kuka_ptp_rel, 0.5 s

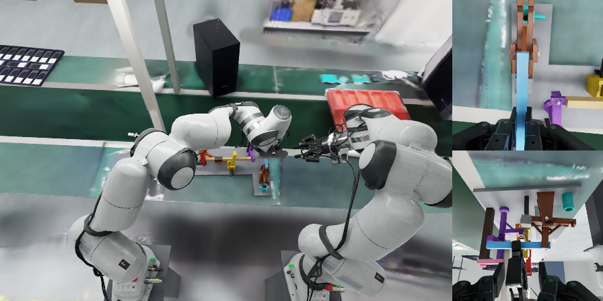R joints -34 16 12 -127 53 104 36, 482 -319 215, 0 86 -51, -100 1 0, 46. L joints -31 43 -22 -84 24 126 115, 503 -185 154, 10 2 -100, -6 100 1, 13. Camera -132 6 1185, 53 0 -85, 4 -100 2

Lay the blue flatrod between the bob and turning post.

R: GRIP(46.1)
L: PTP_REL {A1 -0.01, A2 0.02, A3 -0.01, A4 0.05, A5 0.02, A6 -0.08, A7 0.00}
L: GRIP(34.6)
